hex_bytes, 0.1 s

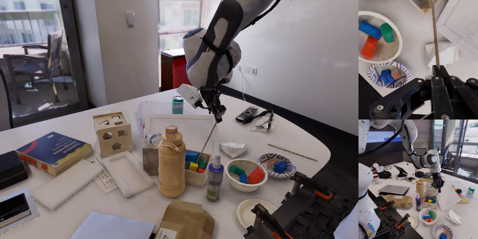R 161 433 813, 34 93 14, -38 0 93, 5. Camera 650, 1 48 88, 100 -3 0

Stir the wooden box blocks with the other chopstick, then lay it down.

81C7EB7FB800800800FEF
